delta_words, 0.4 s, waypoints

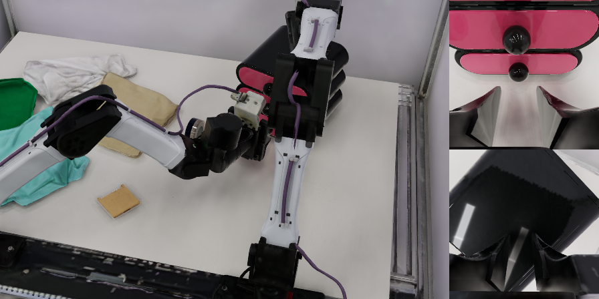R 173 841 1178, -13 70 70, 98 0 19, 31. L 78 996 1081, 53 17 83, 84 1 -54, 47. Camera 1048, 0 70 72, 100 0 0

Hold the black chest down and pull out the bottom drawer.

R right 1 down 11 near 4 tipnear 2 close 1 L right 24 down 14 away 33 tipleft 1 close 1
